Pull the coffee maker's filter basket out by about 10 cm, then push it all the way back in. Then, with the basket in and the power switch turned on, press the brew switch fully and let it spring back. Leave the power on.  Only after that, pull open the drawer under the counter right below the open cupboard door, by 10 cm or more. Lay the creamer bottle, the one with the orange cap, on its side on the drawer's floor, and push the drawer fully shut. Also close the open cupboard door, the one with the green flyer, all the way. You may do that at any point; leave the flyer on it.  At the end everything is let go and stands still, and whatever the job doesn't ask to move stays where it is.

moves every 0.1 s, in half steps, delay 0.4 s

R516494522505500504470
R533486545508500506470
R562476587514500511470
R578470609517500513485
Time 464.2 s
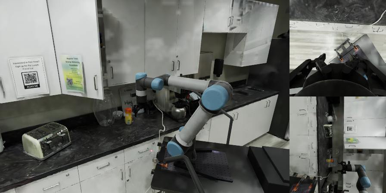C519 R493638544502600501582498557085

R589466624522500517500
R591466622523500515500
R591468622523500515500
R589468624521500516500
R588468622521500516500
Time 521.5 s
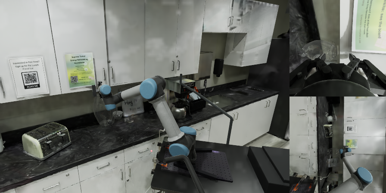C519 R398613627460527587489404525085

R496504505
hold
hold
hold
hold
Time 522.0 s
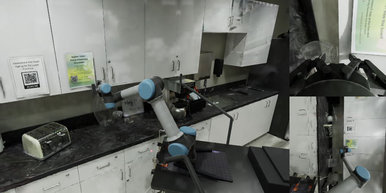C519 R395613631458528587488404525085

hold
R510502480
R520502460
R537500425
R548496404
R550492402
R545492414
R531492436
R526490449
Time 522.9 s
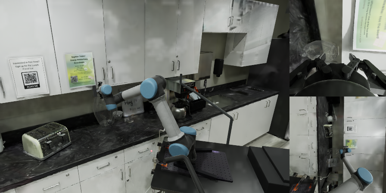C519 R400614623459529586487404525085

R513490473
R507492485
R502492494
R502492494
R502492494
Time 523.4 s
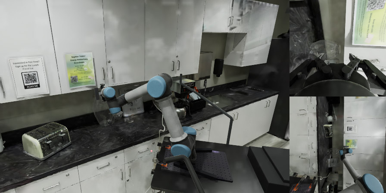C519 R407614608459529586487404525085

R502492494
R501494496
hold
hold
hold
hold
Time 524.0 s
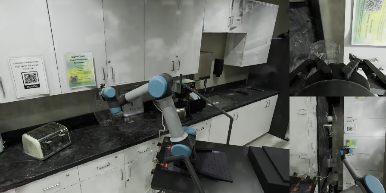C519 R408613607459528587487404525085

hold
hold
hold
hold
hold
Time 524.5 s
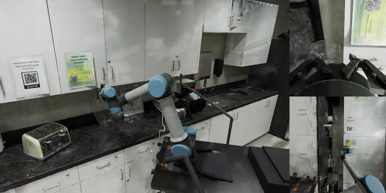C519 R408613607458528587487404525085

hold
hold
hold
hold
hold
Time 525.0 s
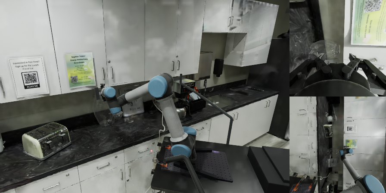C519 R408613607458528587487404525085

hold
hold
hold
hold
hold
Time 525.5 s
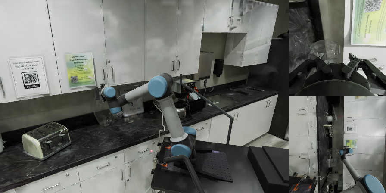C519 R408613607458528587487404525085

done
